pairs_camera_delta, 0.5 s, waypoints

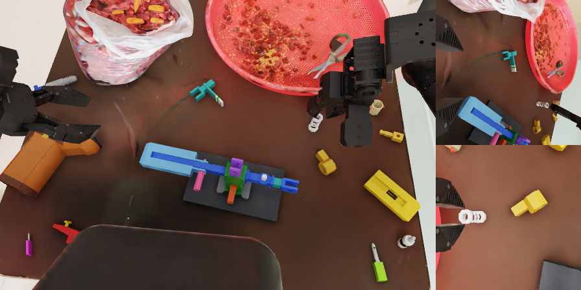R 246 -79 857, 2 20 98, -100 -6 3, 24. L -262 -60 748, 67 2 74, 42 81 -41, 68. Camera 819, 0 -45 -89

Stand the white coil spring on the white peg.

R: position x=-1 y=+6 z=+3 rotation rx=-0.5 ry=+0.0 rz=-0.6 grip=+1 | L: position x=+0 y=+0 z=+0 grip=+1
